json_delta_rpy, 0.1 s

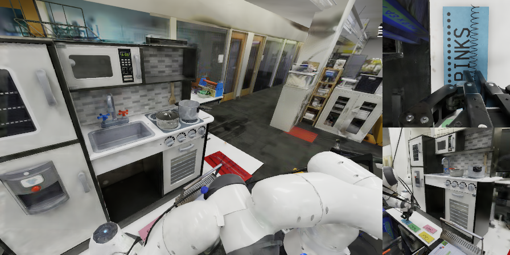R 448 617 41, 6 22 -97, 100 2 6, 9. Camera 79 524 907, 66 -58 -48, -63 -77 6

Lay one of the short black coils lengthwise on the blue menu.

{"arm": {"position": {"x": -1.1, "y": -1.3, "z": -2.6}, "grip": 0.00}}
